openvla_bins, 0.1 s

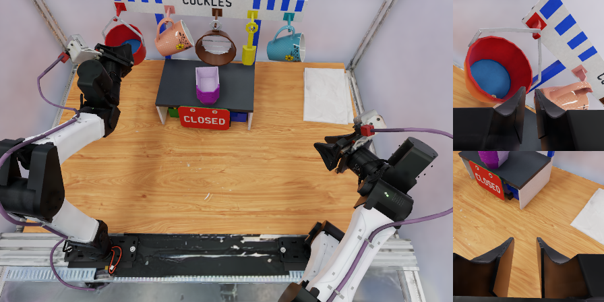R 241 -23 683, -53 -64 55, 84 -47 25, 29. L -294 -295 790, -9 -93 36, 72 -31 -62, 14. Camera 855, 2 -46 -89

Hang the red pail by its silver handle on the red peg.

128 128 128 128 128 128 91 125 145 124 119 119 145 42
